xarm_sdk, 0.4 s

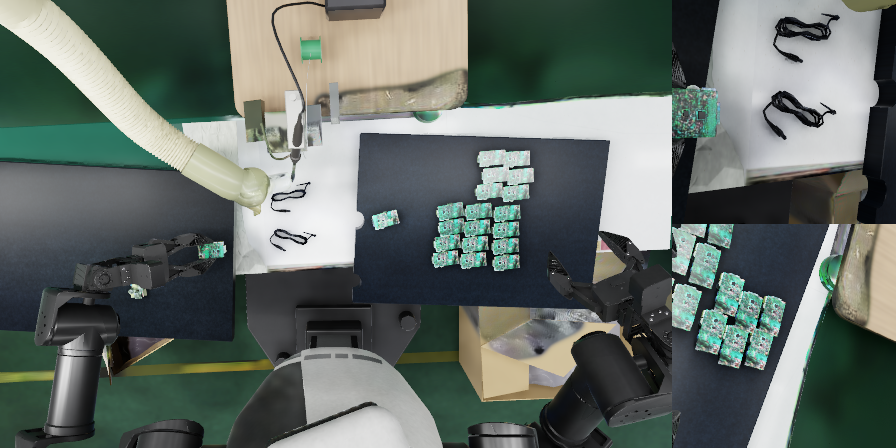R 270 -442 259, 53 23 -82, 38 -93 -1, 92. L 216 273 83, 3 -70 -71, -100 -8 3, 31. Camera 453 -4 1176, -16 0 -99, -1 -100 0
right.set_servo_cartesian([270.2, -442.5, 258.6, -179.1, -35.3, 21.7])
right.set_gripper_position(850)
left.set_servo_cartesian([215.9, 273.2, 82.7, 177.5, -44.3, -83.9])
left.set_gripper_position(288)

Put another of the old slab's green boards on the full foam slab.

left.set_servo_cartesian([206.4, 114.9, 99.4, 176.0, -50.1, -90.8])
left.set_gripper_position(0)
